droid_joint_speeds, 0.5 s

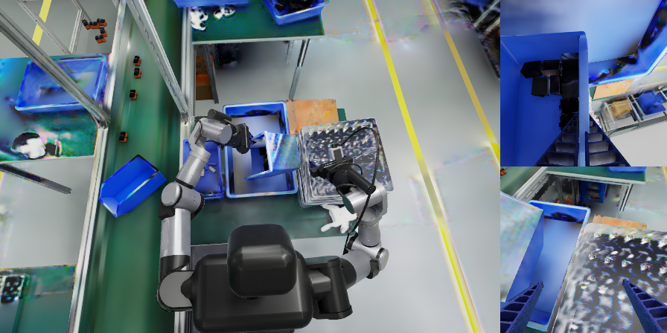R joints -18 -46 -27 -131 -59 90 -82, 442 -320 315, 78 22 -58, 26 -96 -1, 103. L joints -89 23 -38 -40 81 74 -27, 564 -52 255, 21 -51 -84, 97 2 23, 8. Camera 75 -1 1278, 34 -2 -94, -7 -100 0

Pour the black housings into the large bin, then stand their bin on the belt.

[0.00, 0.00, 0.00, 0.00, 0.00, 0.00, 0.00, 0.00, 0.32, 0.01, 0.26, 0.04, 0.27, -0.19, 0.37, 1.00]
